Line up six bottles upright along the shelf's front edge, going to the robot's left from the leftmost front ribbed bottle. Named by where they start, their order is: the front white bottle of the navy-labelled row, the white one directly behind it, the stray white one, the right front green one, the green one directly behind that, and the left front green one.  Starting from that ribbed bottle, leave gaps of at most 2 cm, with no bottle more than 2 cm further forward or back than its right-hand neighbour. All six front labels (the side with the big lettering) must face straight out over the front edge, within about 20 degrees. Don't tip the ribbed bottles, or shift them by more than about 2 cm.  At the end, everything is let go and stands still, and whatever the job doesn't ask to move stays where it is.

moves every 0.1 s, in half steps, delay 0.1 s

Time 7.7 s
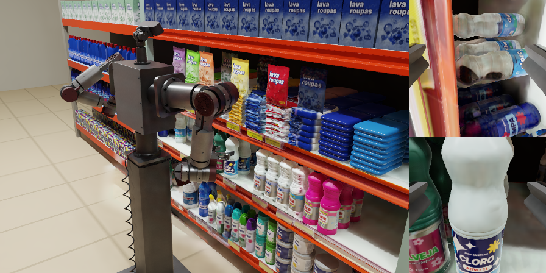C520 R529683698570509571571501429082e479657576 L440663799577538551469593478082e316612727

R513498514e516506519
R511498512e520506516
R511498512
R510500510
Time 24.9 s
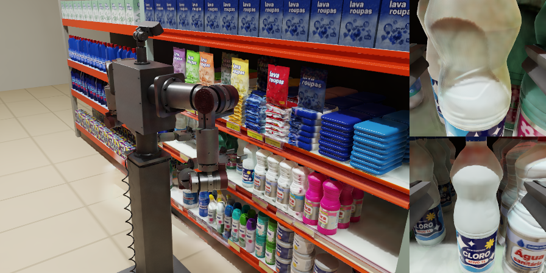C520 R543675667579509561561501421078e487656552 L504684764587509548548500412082e379657761

L505500503
L503500502
L504500501
L505500503
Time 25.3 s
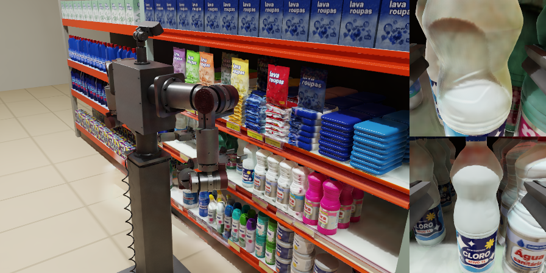C520 R543675667579509561561501421078e487656552 L504684764587509548548500412082e380657761

L505498503
L505498503
L504500501
hold
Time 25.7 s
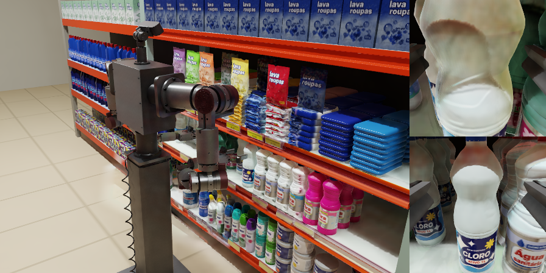C520 R543675667579509561561501421078e487656552 L505684765587509548548500412082e380657761

hold
hold
hold
L500500500500500500460
L500500500500500500460
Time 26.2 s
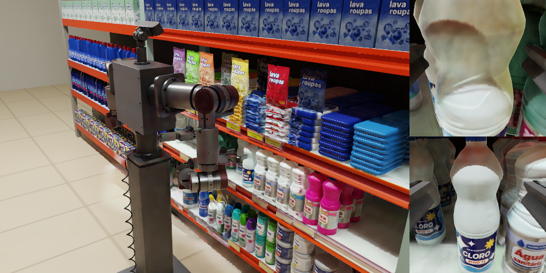C520 R543675667579509561561501421078e487656552 L505684765587509548548500412073e380657761

L500500500500500500460
L500500500500500500460
L500500500500500500460
L500500500500500500460
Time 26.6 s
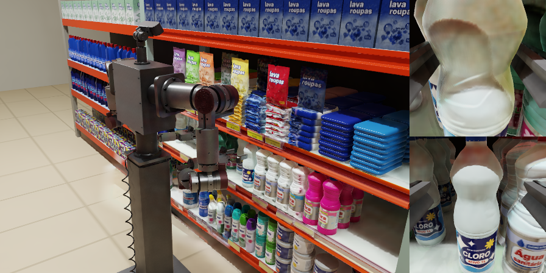C520 R543675667579509561561501421078e487656552 L505683765587508548548500412065e380657761

hold
hold
L500496500
L500492500
L500494500
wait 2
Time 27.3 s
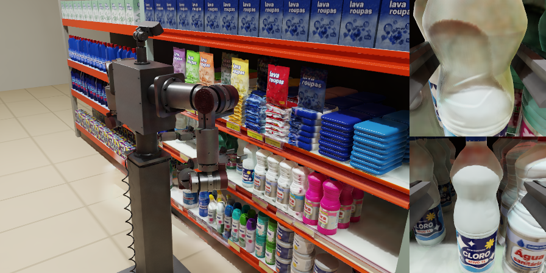C520 R543675667579509561561501421078e487656552 L505683765587509548548501412065e380657761

hold
L492498509
L481498516
L476500520
L476500520
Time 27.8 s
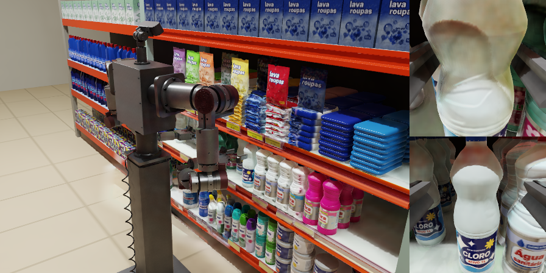C520 R543675667579509561561501421078e487656552 L503684767588510547548499412065e377657763

L478498521500502500490
L478498521
L478498521
L481498516
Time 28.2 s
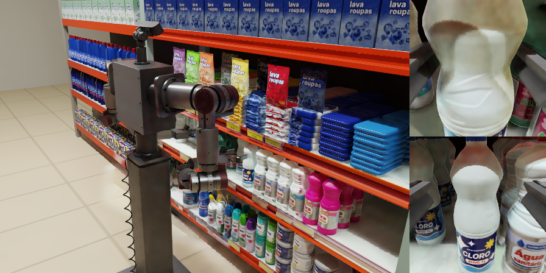C520 R543675667579509561561501421078e487656552 L498684771588510546547499412065e373655768

L480498518
L479498520500502500490
L478498521
L478498521
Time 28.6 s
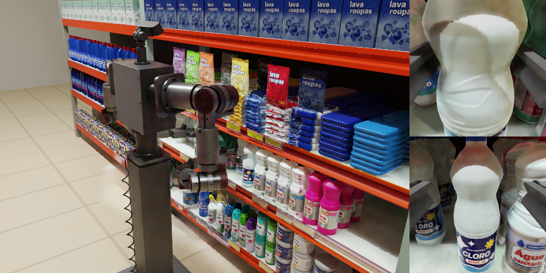C520 R543675667579509561561501421078e487656552 L494683774588510546546499411065e369654771

L478498521503502499490
L478498521
L478498521
L479498520
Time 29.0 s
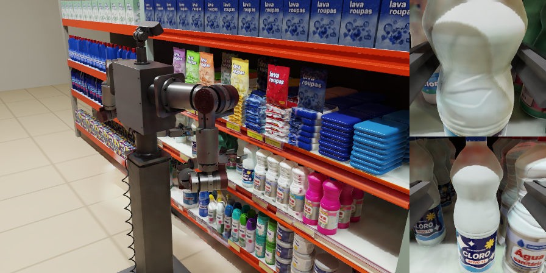C520 R543675667579509561561501421078e487656552 L490683778589510545545499411065e365651775

L480498518
L483498515
L485500514500502500490
L485498514
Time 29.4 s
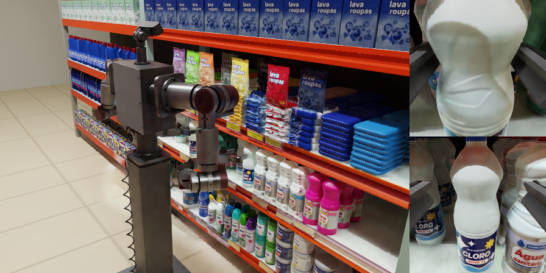C520 R543675667579509561561501421078e487656552 L486683781589510544545499410065e362650778

L486498513
L488498511
L490498510
L490498510
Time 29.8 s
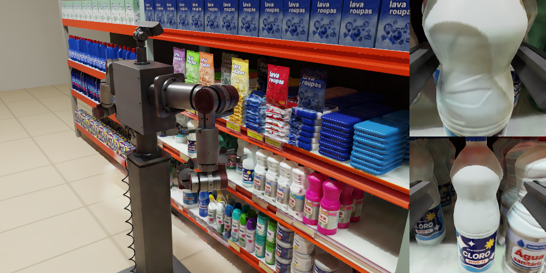C520 R543675667579509561561501421078e487656552 L484683783589510544544499410065e359648781

L492498509
L493498507
L494498508
L494498508
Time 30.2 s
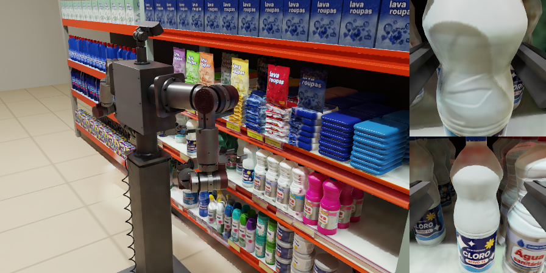C520 R543675667579509561561501421078e487656552 L482683784589510544544499410065e358647782

L495498507503502499490
L495498504
L494498505
L497498505
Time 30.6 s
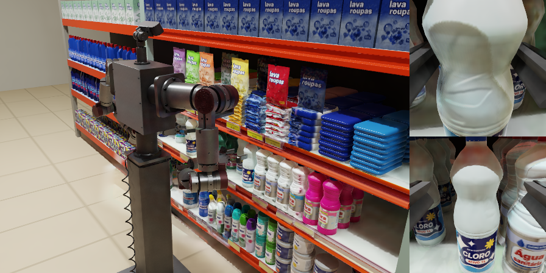C520 R543675667579509561561501421078e487656552 L481683785590510543543500410065e358646783

L497498505
L497498505
L497498505
L495498504
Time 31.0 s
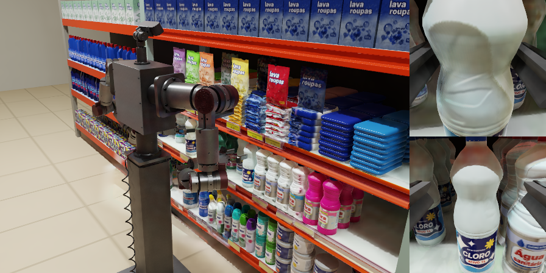C520 R543675667579509561561501421078e487656552 L481683786590510543543500410065e357645783

L495498504
L497498505
L497498505
L497498505
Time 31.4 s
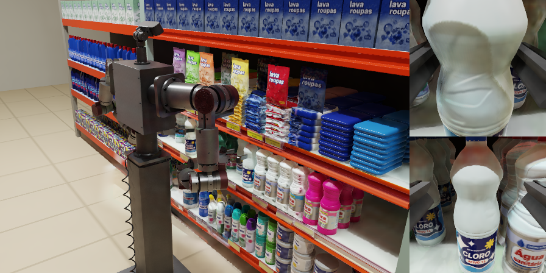C520 R543675667579509561561501421078e487656552 L480683787590510543543500410065e357645784

L497498505
L498498503
hold
hold
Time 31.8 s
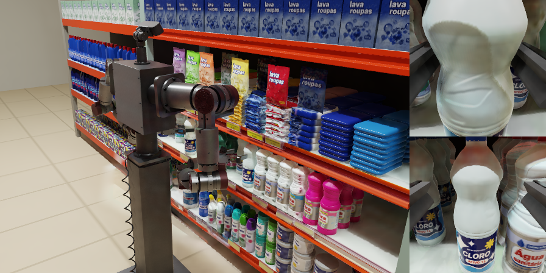C520 R543675667579509561561501421078e487656552 L480683787590510543543500410065e356645784

hold
L500504500500500500518
L500510500500500500518
L492506497500500500516
L483504493499500502505
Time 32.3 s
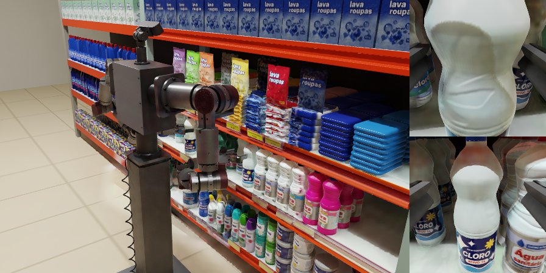C520 R543675667579509561561501421078e487656552 L479683788590508544544500410081e356645784

L480504491
L479504488
L476504488
L473504486
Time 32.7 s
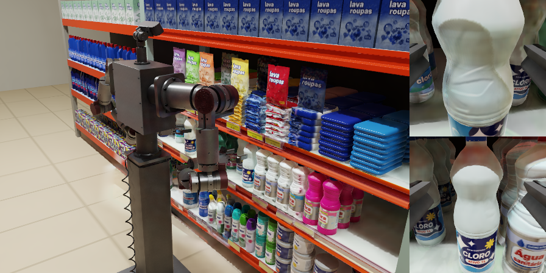C520 R543675667579509561561501421078e487656552 L475683786589509544544500410081e354644783

L480504491
L473490486
L462476481
L456476479
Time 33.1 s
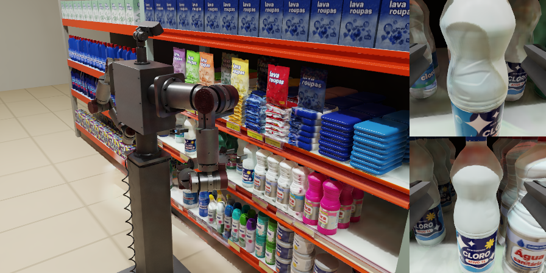C520 R543675667579509561561501421078e487656552 L470680783590509544544500410081e350642783

L456476479
L454474478
L454474478
L472488488
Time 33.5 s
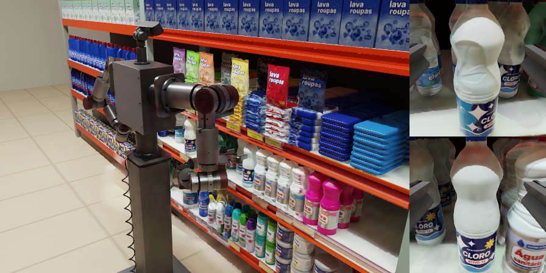C520 R543675667579509561561501421078e487656552 L461674779590509544544500410081e344639783

L491500496
hold
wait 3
L516502487499506497500e508504506
L555504456497522493500e532512517
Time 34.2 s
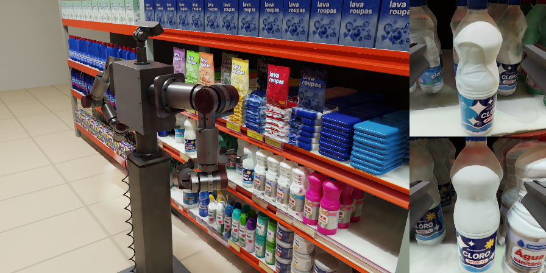C520 R543675667579509561561501421078e487656552 L460674778590509543543499410081e345638784

L599504418495540489500e562518533
L623506393497552491500e586520545
L627514386500558493500e599514550
L618524400506556499500e604504550
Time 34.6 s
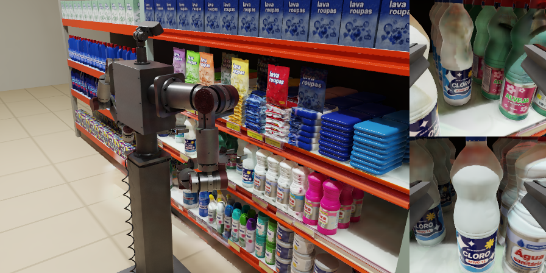C520 R543675667579509561561501421078e487656552 L485678754600505504504494400081e360641791

L600528426512546504500e595496546
L575526455511534505500e577490536
L546516479508520503500e549490524
L519504496504508501500e519494511
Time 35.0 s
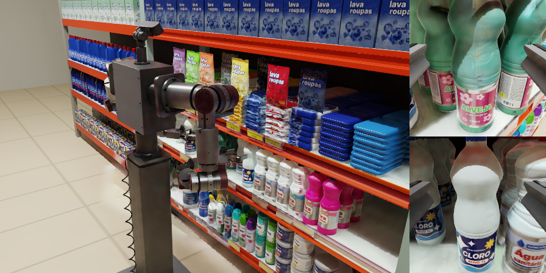C520 R543675667579509561561501421078e487656552 L498683745598508483483499401081e372640797

L506500499
hold
hold
hold
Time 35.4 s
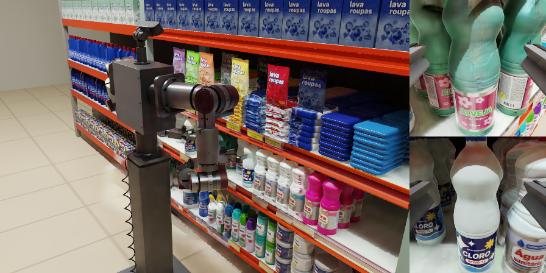C520 R543675667579509561561501421078e487656552 L498683745598508482482500402081e375640798

L511502498
L524502497
L528500495
L527498497
L524498497
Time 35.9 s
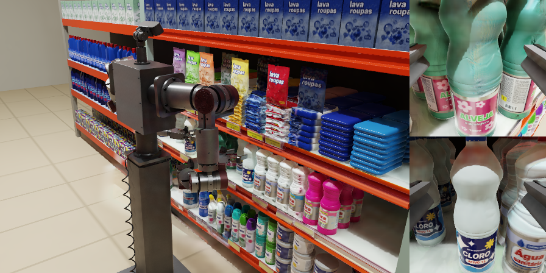C520 R543675667579509561561501421078e487656552 L503684744598509482482500402081e377641797

L522498496
L521498495
L519498496
L517500497
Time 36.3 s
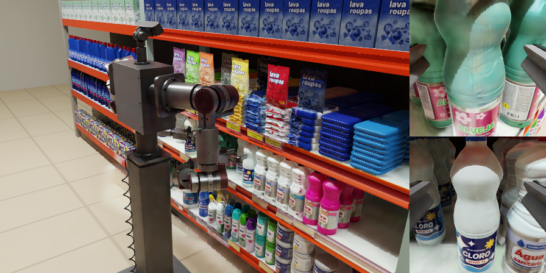C520 R543675667579509561561501421078e487656552 L507684743598509482482500402081e380642796

L517500497
L514498497
L511498498
L511500498
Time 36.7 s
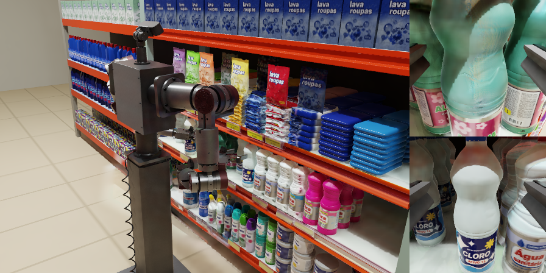C520 R543675667579509561561501421078e487656552 L509684743598509482482500402081e382643796

L511500498
L509498497
L508498498
L507500500
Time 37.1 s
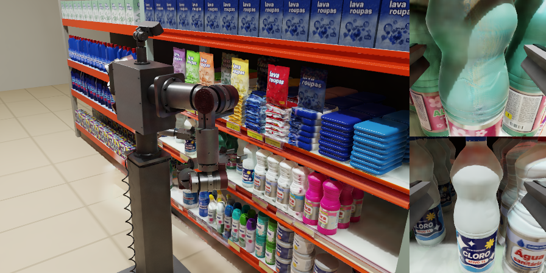C520 R543675667579509561561501421078e487656552 L511684742598509482482500402081e384643795

L507500500
L507500497
L506500499
L506500499e514496505
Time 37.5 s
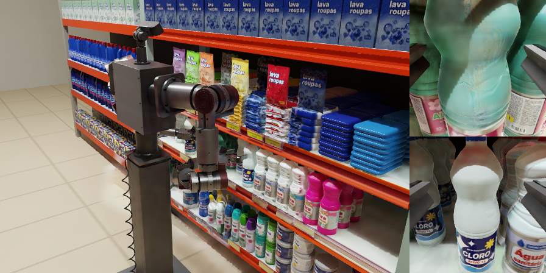C520 R543675667579509561561501421078e487656552 L513684742598509482482500402081e385643795

L506500499e514496505
L506498499
L506498499
L506500499
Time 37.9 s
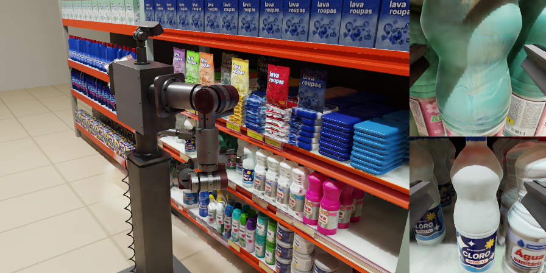C520 R543675667579509561561501421078e487656552 L514683742598509482482500402081e386643795

L506500499
L506500499
L506500499
L504500498
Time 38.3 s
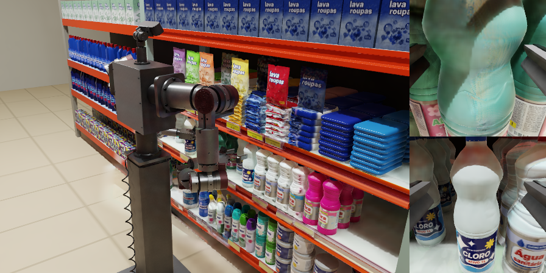C520 R543675667579509561561501421078e487656552 L515683742598508483482500402081e387643795

L503500499
hold
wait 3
L500500500500500500460
L500500500500500500460
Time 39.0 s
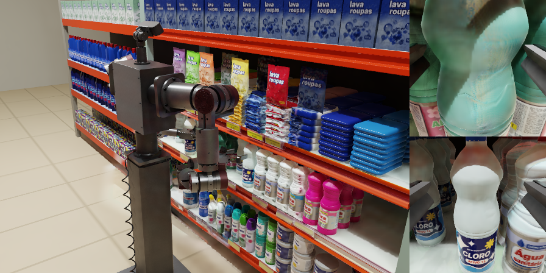C520 R543675667579509561561501421078e487656552 L515683742598508483483500402073e387643795

L500500500500500500460
L500500500500500500460
L500500500500500500460
L500500500500500500460
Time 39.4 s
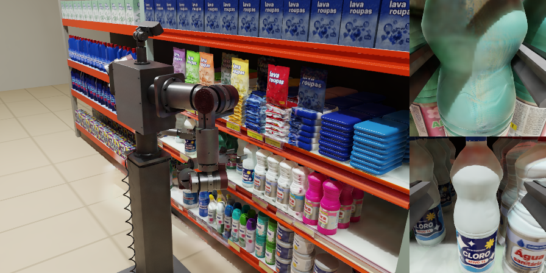C520 R543675667579509561561501421078e487656552 L515683742598508483483500402065e387643795

hold
hold
L500496500
L500492500
L500494500
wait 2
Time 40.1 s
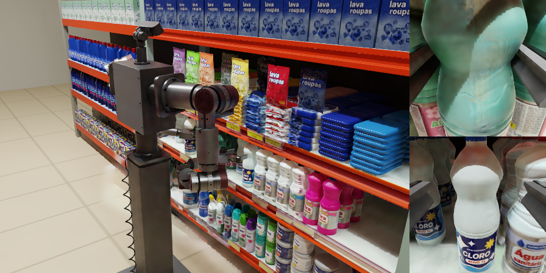C520 R543675667579509561561501421078e487656552 L515683742598509482482500402065e387643795

hold
L500496500
L500496500
hold
hold
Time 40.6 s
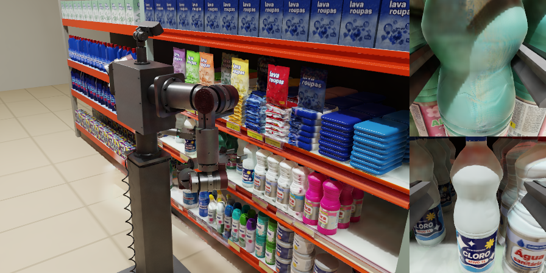C520 R543675667579509561561501421078e487656552 L515683742598510482482500402065e386643795

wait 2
L488498504500494500490
L477496508500488500490
L484498506497490501490
L484500509499488502490
L481498516500484500490
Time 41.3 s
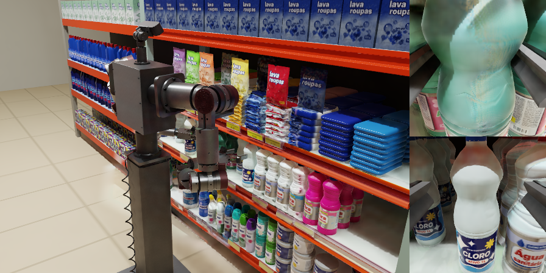C520 R543675667579509561561501421078e487656552 L511683744599510490490501401064e382645792

L477500518497482501490
L481500521498482499490
L484500523498482499490
L486498524500480500490
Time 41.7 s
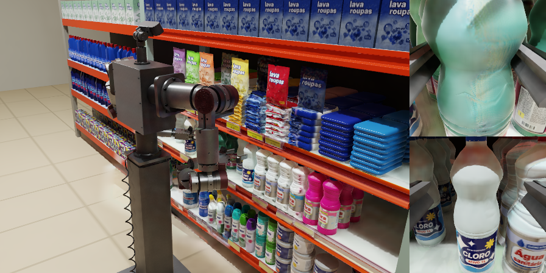C520 R543675667579509561561501421078e487656552 L507683748599510503503501400064e377648787

L485498526498480499490
L488500514497488501490
L490500515500488500490
L487498523500484500490
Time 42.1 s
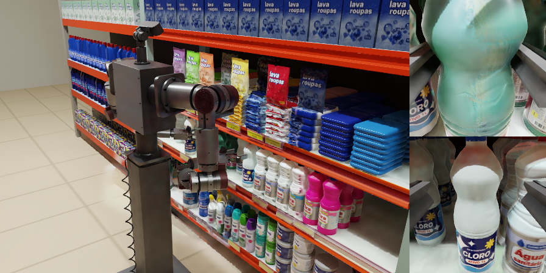C520 R543675667579509561561501421078e487656552 L505683753599510514514500401064e375651781

L486498524500482500490
L486498524498482499490
L491498516498486499490
L493498514500488500490
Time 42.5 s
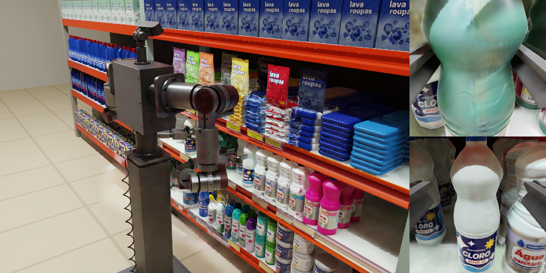C520 R543675667579509561561501421078e487656552 L502683757596510526526501403064e373653776

L491496516500486500490
L490498518500486500490
L491498516498488499490
L493498514498490499490
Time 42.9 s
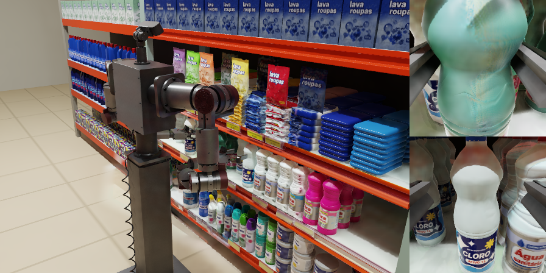C520 R543675667579509561561501421078e487656552 L500683761593510535535500407064e373654771

L494496513500490500490
L493496510501492498490
L494498508501492498490
L496498509500494500490
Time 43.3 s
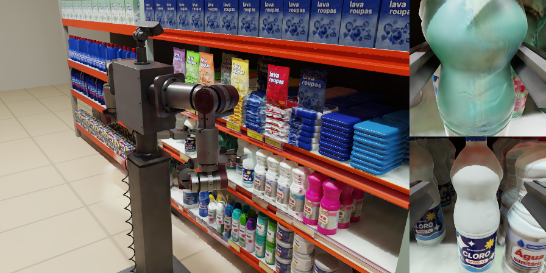C520 R543675667579509561561501421078e487656552 L499683764591510541541500409064e373655769

L497496508500494500490
L496496509500494500490
L495498507500494500490
L495498507501494498490
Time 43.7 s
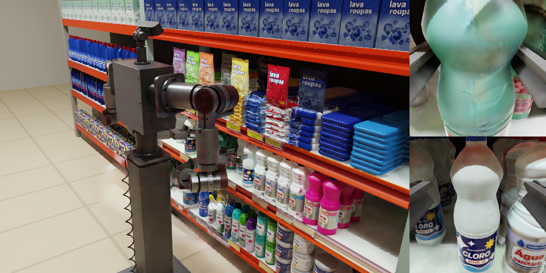C520 R543675667579509561561501421078e487656552 L498683766589510544545500410064e373656767

L497498505
L499496504500496500490
L499496504
L498496503498496499490
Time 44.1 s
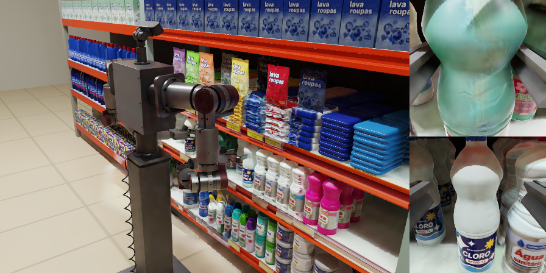C520 R543675667579509561561501421078e487656552 L497683767588510547547500412064e373656765

L498498503
L499498504501496498490
L499498504
L498496503
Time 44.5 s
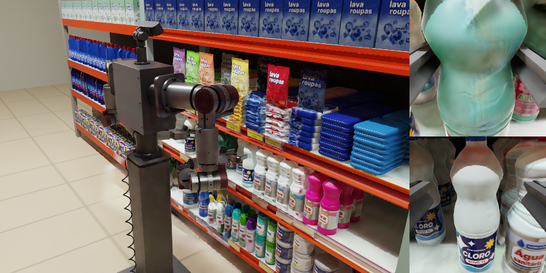C520 R543675667579509561561501421078e487656552 L497683767587510549549500413064e374656764

L498496503500498500490
L499496504500496500490
L498496506
L498496503501496498490
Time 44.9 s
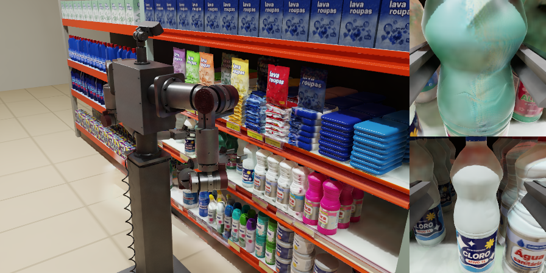C520 R543675667579509561561501421078e487656552 L496683769585510551551500414064e374657763

L499498504
hold
L500496500
L500496500
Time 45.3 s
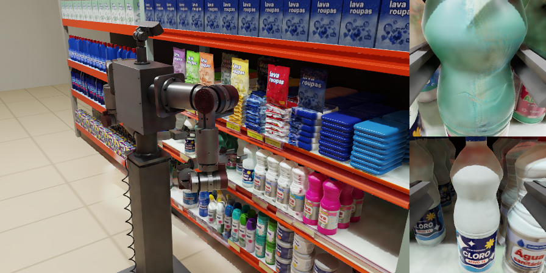C520 R543675667579509561561501421078e487656552 L496683769585509552552500415064e374657763

L503496499
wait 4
L500506500500500500519
L500510500500500500519
L492506494500500500517
L482506490499500502505
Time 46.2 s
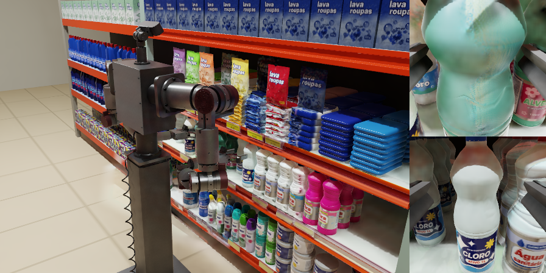C520 R543675667579509561561501421078e487656552 L496682769585508552553500415081e374657762

L479506488
L477506487
L476504486
L474506485
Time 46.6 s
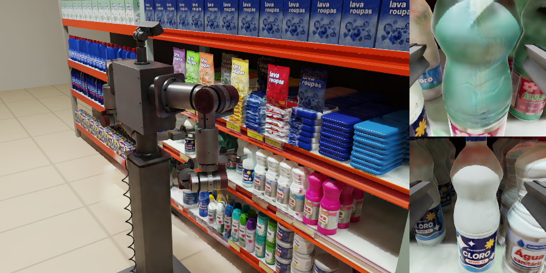C520 R543675667579509561561501421078e487656552 L492682767585508552553500415081e372656761

L481506489
L476490486
L466474479
L459472474
